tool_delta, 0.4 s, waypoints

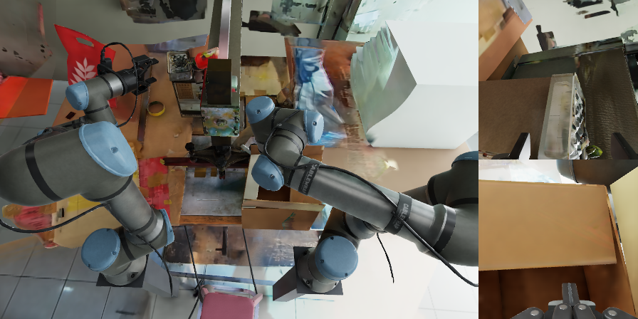R 170 789 409, 35 91 -21, -22 -14 -96, 0. L -297 675 810, 53 29 79, 29 -94 16, 75. Camera 1030, 2 85 53, 100 -3 0

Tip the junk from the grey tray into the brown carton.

R496498545497506500501 L505483552470500485487
